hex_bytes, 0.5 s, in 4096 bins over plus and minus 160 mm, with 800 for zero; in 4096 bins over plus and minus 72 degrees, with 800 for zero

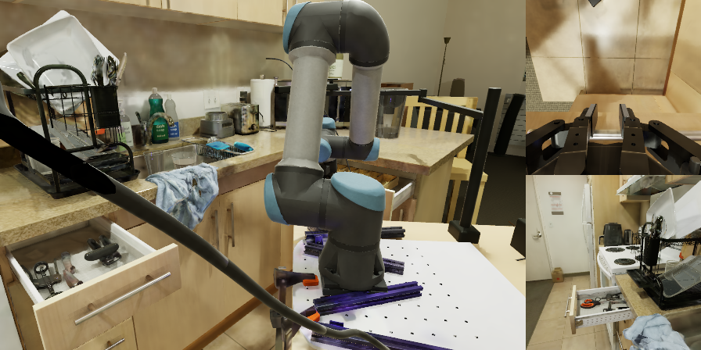R 259 468 1190, 15 98 16, -74 1 67, 26. Camera 370, 0 31 95, 100 0 0

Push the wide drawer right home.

2998049118037CC7F6B2E
